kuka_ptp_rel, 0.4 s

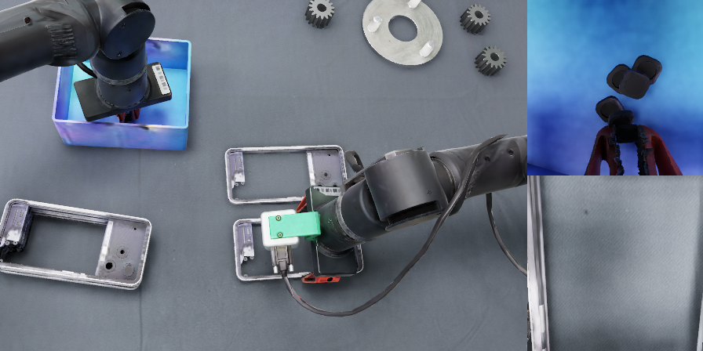R joints 10 166 -64 -35 -86 11, 292 10 23, 0 19 -98, 100 -2 0, 80. L joints -21 148 -96 18 77 -72, 483 240 16, 1 0 -100, 28 -96 0, 9. Camera 163 197 696, 31 -19 -93, -9 -98 17

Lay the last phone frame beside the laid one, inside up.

R: PTP_REL {A1 -0.35, A2 -0.27, A3 -0.39, A4 -0.27, A5 0.16, A6 -0.39}
R: GRIP(94.0)
L: GRIP(0.0)
